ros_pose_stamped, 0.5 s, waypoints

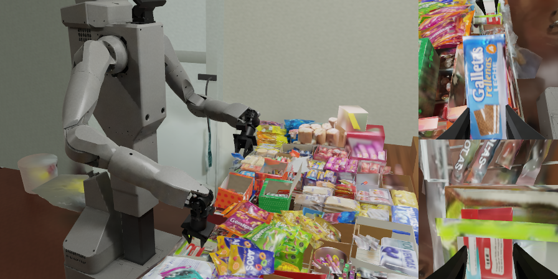R 549 -360 61, -20 19 -96, 98 10 -19, 45. L 512 87 229, 11 -84 -53, -99 -10 -4, 33. Base. Camera 1213 -1496 933, -45 83 -34, 88 47 0
right_pose: {position: {x: 0.5491, y: -0.3596, z: 0.0608}, orientation: {x: -0.671, y: -0.728, z: 0.000, w: 0.140}}
right_gripper: {position: 0.0448}
left_pose: {position: {x: 0.5120, y: 0.0874, z: 0.2294}, orientation: {x: 0.644, y: -0.592, z: 0.370, w: 0.312}}
left_gripper: {position: 0.0326}
base: {forward: 0.0000, left: 0.0000, turn_left: 0.000}

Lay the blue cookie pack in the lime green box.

right_pose: {position: {x: 0.5540, y: -0.3459, z: 0.1209}, orientation: {x: -0.668, y: -0.722, z: -0.038, w: 0.176}}
right_gripper: {position: 0.0446}
left_pose: {position: {x: 0.5192, y: 0.0343, z: 0.2503}, orientation: {x: 0.562, y: -0.515, z: 0.495, w: 0.417}}
left_gripper: {position: 0.0285}
base: {forward: 0.0000, left: 0.0001, turn_left: 0.001}
